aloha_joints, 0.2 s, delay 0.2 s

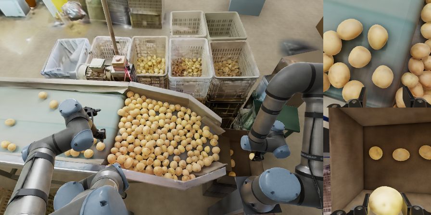R joints -100 -145 -142 4 94 -90, 251 -546 -241, -19 11 -97, 96 -18 -21, 46. L joints -65 -64 -147 -59 90 20, 283 368 86, 0 0 -100, 8 -100 0, 56. Camera -123 36 950, 56 -1 -83, -6 -100 -3
[-1.138, -1.113, -2.562, -1.037, 1.573, 0.341, 0.64, -1.744, -2.525, -2.476, 0.078, 1.644, -1.569, 0.52]

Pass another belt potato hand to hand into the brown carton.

[-1.134, -1.266, -2.662, -0.783, 1.573, 0.345, 0.64, -1.705, -2.794, -2.400, 0.213, 1.568, -1.520, 0.06]
